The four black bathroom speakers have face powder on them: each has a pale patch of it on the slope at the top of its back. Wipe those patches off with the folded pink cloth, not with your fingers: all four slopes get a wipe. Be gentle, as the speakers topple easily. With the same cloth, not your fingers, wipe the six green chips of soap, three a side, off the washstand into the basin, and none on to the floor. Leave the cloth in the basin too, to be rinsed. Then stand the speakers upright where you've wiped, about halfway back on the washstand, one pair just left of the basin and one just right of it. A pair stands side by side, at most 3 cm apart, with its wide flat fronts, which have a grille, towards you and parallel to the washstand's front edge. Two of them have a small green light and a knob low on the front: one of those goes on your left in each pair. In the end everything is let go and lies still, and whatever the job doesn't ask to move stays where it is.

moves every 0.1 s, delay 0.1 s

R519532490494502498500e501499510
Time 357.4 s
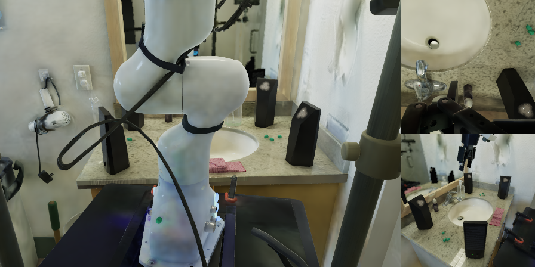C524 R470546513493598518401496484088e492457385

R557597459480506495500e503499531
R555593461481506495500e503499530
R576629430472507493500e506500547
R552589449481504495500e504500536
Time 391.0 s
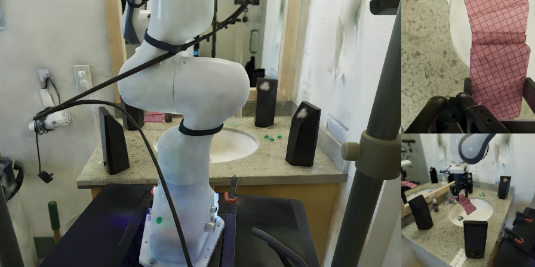C524 R468589518500600500594500465060e491461419

R513491517500509501490e504502506
R528482533500518502490e509504512
R548471549500529502490e514507518
R569461561499540503490e519510524
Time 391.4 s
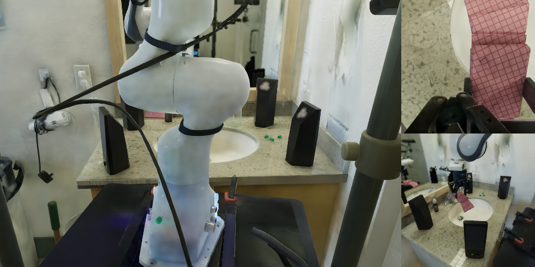C524 R472586524499600503590503457060e493462421

R589453567498548503490e523514529
R606447567498554503490e527517533
R618444562498557503490e529520535
R584461542498542503490e522516527
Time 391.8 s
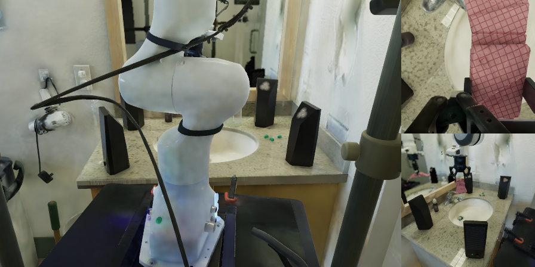C524 R499571543498600506562506421060e499465426

R587461534498542503490e523518527
R591459527498545502490e523519526
R605451521498550501490e526521526
R609449514499549501490e527522525
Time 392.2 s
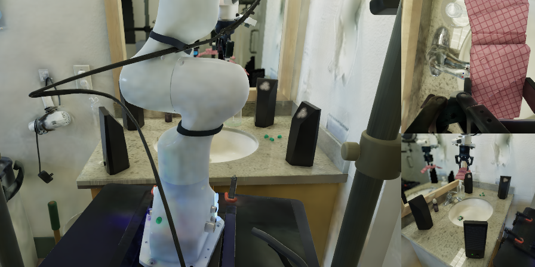C524 R528558553498600508522508403060e505469433

R598453506499544501490e525521522
R576463502499536501490e521519519
R548474501498526501490e515515516
R524485502498516500490e509511512
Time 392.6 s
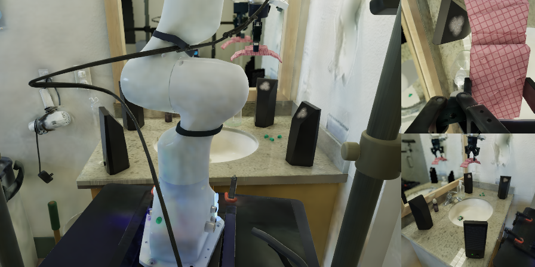C524 R558545555502600509482509402060e512473437

R508493502498510500490
R502496500498506500490
R502496498497505500490
R502495496497505500490
